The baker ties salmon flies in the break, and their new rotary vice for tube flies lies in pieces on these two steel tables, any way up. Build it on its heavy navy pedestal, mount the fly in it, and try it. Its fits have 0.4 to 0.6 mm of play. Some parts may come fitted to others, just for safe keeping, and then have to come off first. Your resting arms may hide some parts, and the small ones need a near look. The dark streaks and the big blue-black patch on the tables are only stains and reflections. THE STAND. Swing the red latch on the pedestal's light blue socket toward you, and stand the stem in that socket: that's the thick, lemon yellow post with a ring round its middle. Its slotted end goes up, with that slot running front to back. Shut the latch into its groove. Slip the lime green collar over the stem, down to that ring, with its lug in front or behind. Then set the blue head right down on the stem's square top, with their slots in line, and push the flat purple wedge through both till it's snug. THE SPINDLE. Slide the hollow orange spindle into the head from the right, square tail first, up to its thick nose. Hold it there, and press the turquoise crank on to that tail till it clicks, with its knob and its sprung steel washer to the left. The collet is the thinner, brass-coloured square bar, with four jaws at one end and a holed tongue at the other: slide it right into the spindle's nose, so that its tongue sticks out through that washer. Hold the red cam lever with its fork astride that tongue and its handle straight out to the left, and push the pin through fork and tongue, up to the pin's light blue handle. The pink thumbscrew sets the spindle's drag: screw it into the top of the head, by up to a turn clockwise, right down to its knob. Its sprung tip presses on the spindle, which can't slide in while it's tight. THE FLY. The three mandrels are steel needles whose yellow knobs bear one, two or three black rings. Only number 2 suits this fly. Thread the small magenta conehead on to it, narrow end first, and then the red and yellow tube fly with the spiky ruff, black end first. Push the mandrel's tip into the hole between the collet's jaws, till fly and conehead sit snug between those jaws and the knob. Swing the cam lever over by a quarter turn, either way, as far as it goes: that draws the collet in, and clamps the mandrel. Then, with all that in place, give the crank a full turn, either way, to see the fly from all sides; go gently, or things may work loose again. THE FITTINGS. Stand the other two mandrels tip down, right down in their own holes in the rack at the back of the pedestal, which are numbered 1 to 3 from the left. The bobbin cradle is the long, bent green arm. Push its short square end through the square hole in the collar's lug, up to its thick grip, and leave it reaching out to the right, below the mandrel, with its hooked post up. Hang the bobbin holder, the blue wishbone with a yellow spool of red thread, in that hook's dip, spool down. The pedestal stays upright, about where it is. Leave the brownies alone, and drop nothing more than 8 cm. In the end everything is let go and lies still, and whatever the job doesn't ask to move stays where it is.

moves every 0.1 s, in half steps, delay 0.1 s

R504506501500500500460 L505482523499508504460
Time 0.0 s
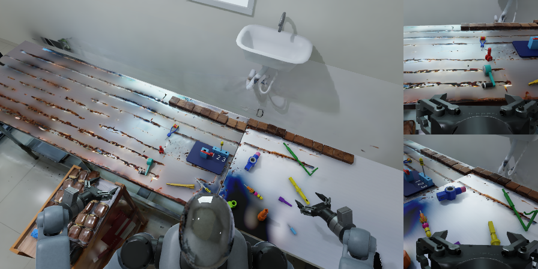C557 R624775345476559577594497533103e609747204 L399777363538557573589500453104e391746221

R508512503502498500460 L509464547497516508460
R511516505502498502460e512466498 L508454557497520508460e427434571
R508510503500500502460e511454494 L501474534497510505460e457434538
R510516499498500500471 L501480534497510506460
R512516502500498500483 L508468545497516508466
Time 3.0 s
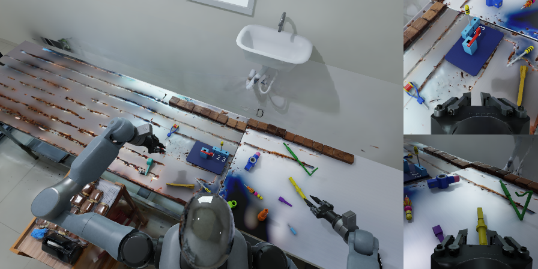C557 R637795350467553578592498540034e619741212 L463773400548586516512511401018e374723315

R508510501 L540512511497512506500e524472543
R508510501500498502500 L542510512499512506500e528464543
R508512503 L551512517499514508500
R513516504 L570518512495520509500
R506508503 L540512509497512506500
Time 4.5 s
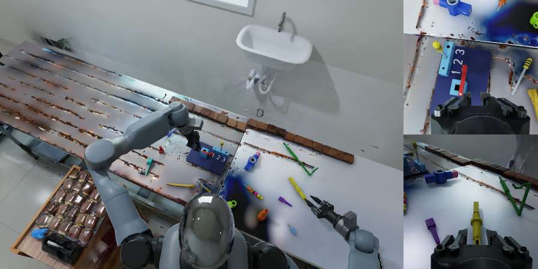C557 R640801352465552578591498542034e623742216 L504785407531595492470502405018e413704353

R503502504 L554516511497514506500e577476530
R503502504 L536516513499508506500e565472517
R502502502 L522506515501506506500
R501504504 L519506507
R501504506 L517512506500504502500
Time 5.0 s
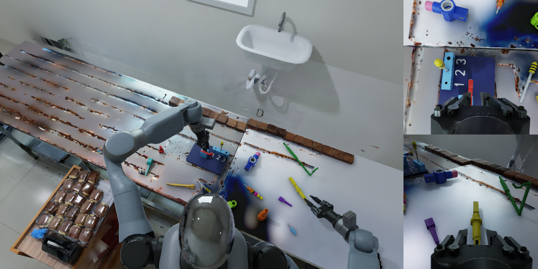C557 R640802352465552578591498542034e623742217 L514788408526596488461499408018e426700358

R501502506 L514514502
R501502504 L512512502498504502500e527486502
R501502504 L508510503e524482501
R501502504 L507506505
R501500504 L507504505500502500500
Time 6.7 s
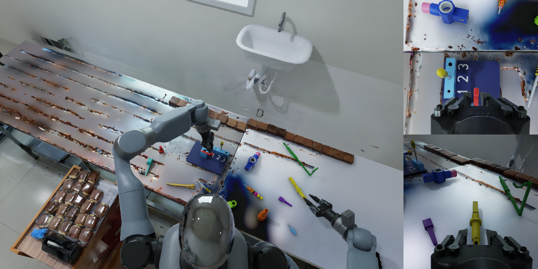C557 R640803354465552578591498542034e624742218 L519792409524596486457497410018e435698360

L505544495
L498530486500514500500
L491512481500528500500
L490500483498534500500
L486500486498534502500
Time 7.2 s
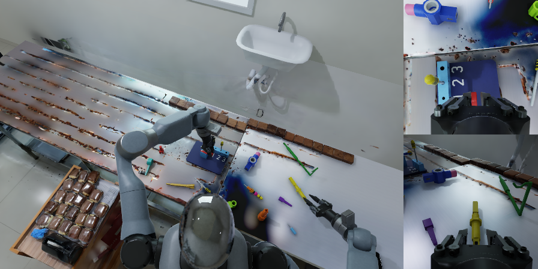C557 R640803354465552578591498542034e624742218 L519798406522596483445497416018e436701361

L486502488500534502500
L484504486500534500500
L482504486500534500500
L482504486500532502500e512490498
L489502493500518502500e514486498
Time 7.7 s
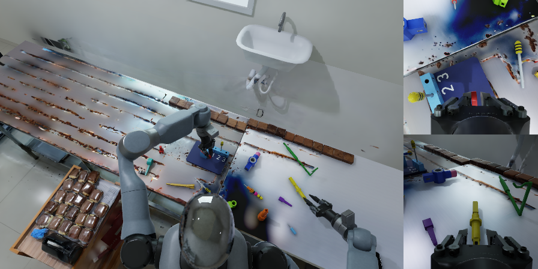C557 R640803354465552578591498542034e624742218 L516798403515596477422498437018e438701362

L489500495500516502500
L487498496500520500500
L487500494500522500500
L492500497500512500500
L492502497498510502500e514488498
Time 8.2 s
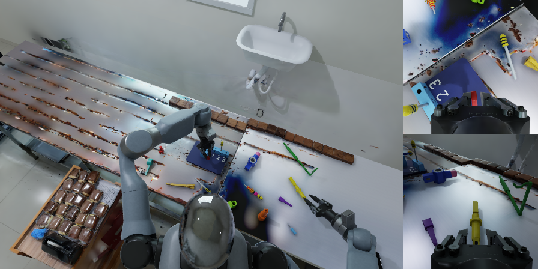C557 R640803354465552578591498542034e624742218 L513798401511596475413498451018e439699361

L489502495498516502500e516484498
L488500498500520502500
L488500498500516500500
L492500501500508502500
L494500501
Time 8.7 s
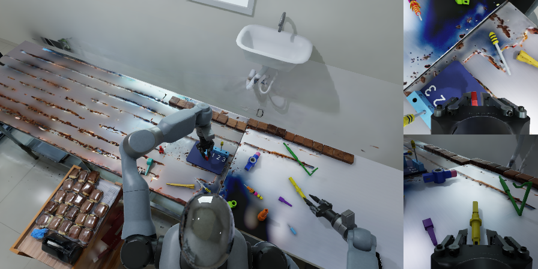C557 R640803354465552578591498542034e624742218 L511798400507596473407497464018e442698361

hold
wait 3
R500498498503500495500 L503498504500488500500
R501496494507500489500 L505496507500478500500
R499494490506498485500 L502470512500486498500
R497492490508498485500 L496448513
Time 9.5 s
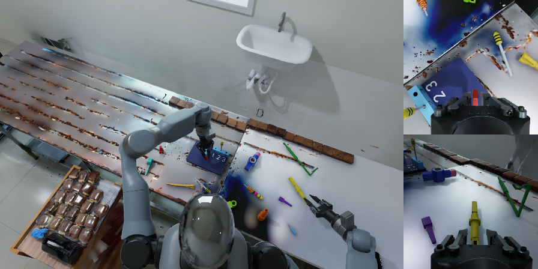C557 R640802353467552579590492542034e622743216 L512797401509596473410496456018e441697361

R497492492508500485500 L492450515505498495500e490462483
R497494490506500485500 L486464512509496495500e479458481
R497492492508500485500 L460486502515494490500
R497494492508500485500 L445500494522494483500
R492502501505500489500 L429508484524494481500
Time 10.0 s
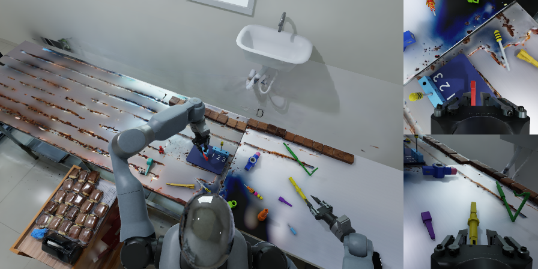C557 R640800351474550583588477541034e618743212 L506789405517597483412507453018e432690356

R490508514503498494500 L438508476522494481500
R491506511 L467506478511496490500
R497500506 L471504482511498490500
L468502490516498488500
L456504490514494488500
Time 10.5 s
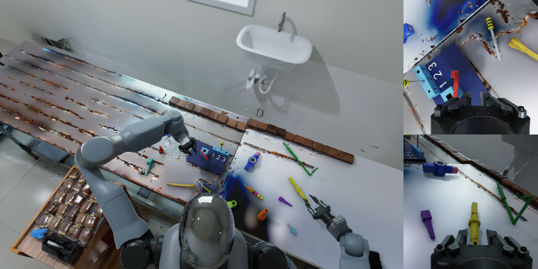C557 R639801353476550583587473541034e618744212 L494790403530595501416526452018e409688344

L482504486507498493500
L485502492507498495500
L483500496509498493500
L481502495507498493500
L485502494505498495500
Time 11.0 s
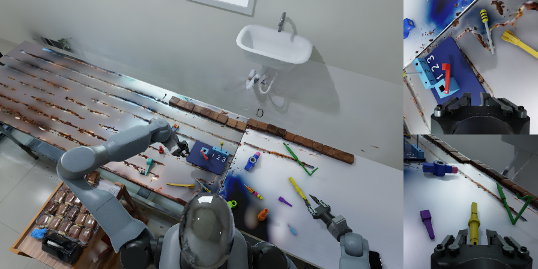C557 R639801353476550583587473541034e618744212 L488791402536593510420536452018e397690336

L489500495503498495500
L490500497503498495500
L492500499
L492500499504498497500
L492498499506498497500
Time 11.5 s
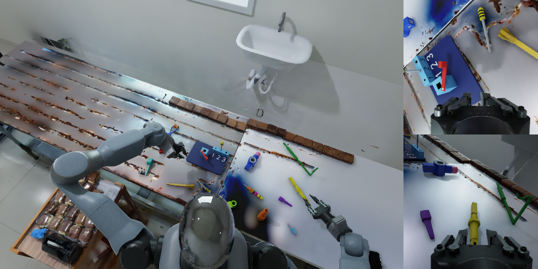C557 R639801353476550583587473541034e618744212 L485792401539591513422540452018e392692332

L494500497
hold
hold
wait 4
R497518508
R494530517
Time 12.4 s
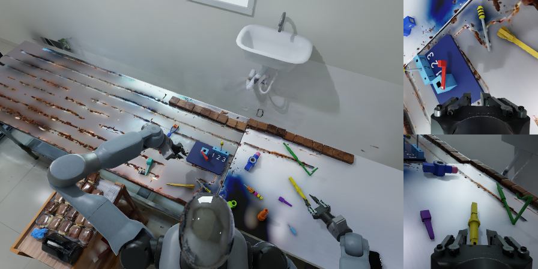C557 R639802354476549584587472541034e618744212 L484792401539591515422542453018e390693330

R491536519
R496522513
R495514511
R496512515
R494512515
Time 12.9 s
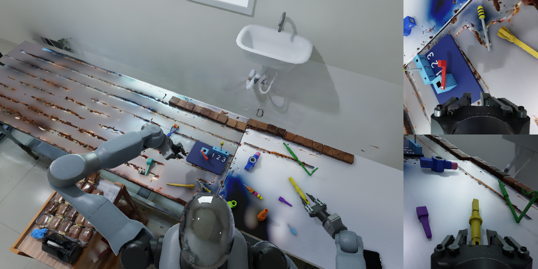C557 R638807357476549584587473541034e621745215 L484792401539591515422542453018e390693330

R496510513
R497508508
R497508508
R497510506
R497508506
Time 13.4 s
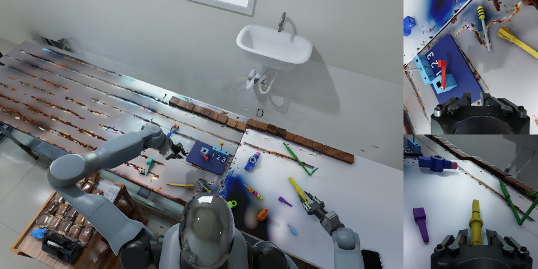C557 R637808360476549584587473541034e622746217 L484792401539591515422542453018e390693330

R499508506
R499506504500502500473
R500504502500502500473
R498502498498500502482
R498502498498498502490
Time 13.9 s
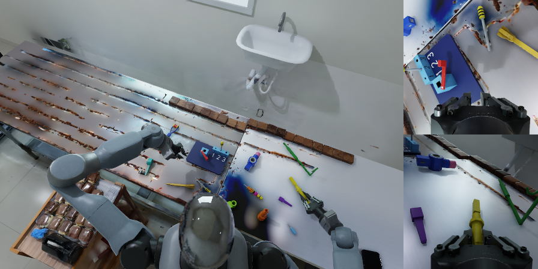C557 R637809361477549584587473540018e623746218 L484792401539591515422542453018e390693330

R498502500500498500490
R500502500500500500490
hold
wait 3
R498470500
R496440501500498498490
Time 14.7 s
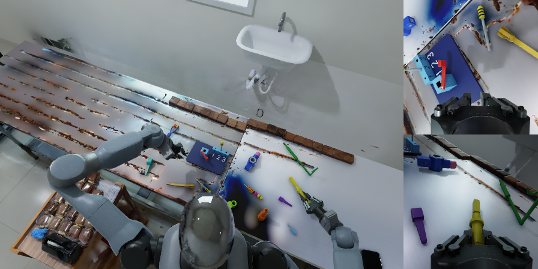C557 R636809361476550583587473541018e623746218 L484792401539591515422542453018e390693330

R483436510503494492490
R472454516502490488490
R455462522500482482490
R444458532501476476490
R453470525502482484490
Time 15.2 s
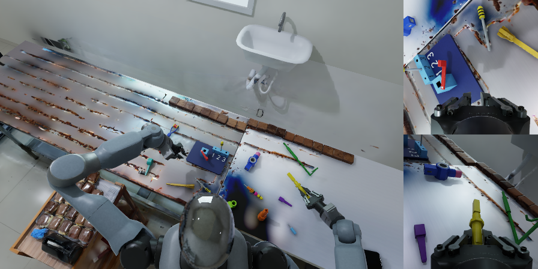C557 R631797364475553581580464548018e624743218 L484792401539591515422542453018e390693330

R453474525502482484490
R447474527501478476490
R455472524501482482490
R455476522502482484490
R447476527501478476490
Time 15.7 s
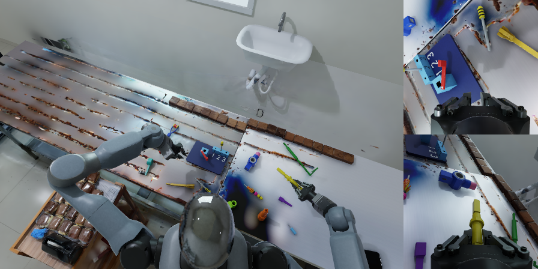C557 R620791371472557577565452559018e629740224 L484792401539591515422542453018e390693330

R453476525501482482490
R453476523500482484490
R449476527499478478490
R455474524502482484490
R454478520501482482490
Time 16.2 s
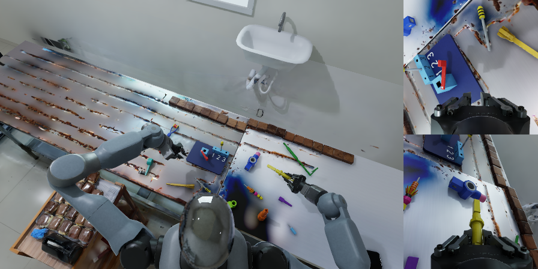C557 R608786377470563572544443569018e635736234 L484792401539591515422542453018e390693330

R447478526501478476490
R451478523502482484490
R454480520502482484490
R447480526501478476490
R453478523501482482490
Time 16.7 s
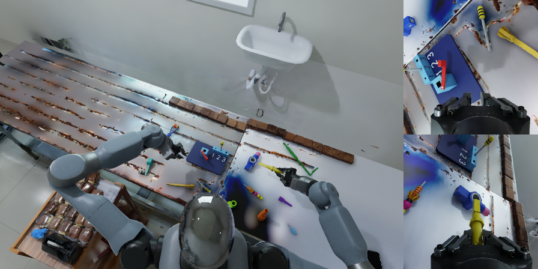C557 R597782383471568567523437574018e640732244 L484792401539591515422542453018e390693330

R452480521502482484490
R445482526501478478490
R452482521502482484490
R454484518501482482490
R445484526501478476490
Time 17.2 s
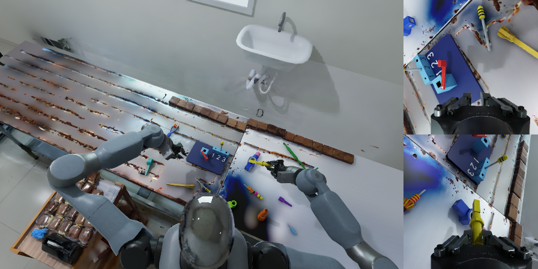C557 R585779388472573562500435576018e644726260 L484792401539591515422542453018e390693330

R450480521502482484490
R454486518502482484490
R447486524501478476490
R454484520501484482490
R457486522502484484490
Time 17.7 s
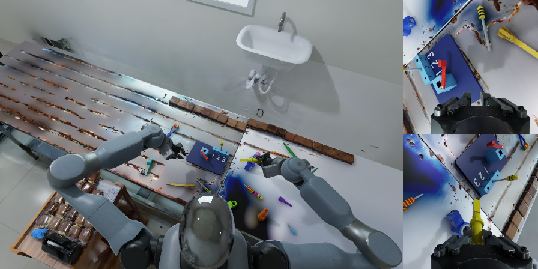C557 R571775394476578558474438574018e644719279 L484792401539591515422542453018e390693330

R447488526501478478490
R454486520502482484490
R456486520501484482490
R447490526501480476490
R452488521502482484490
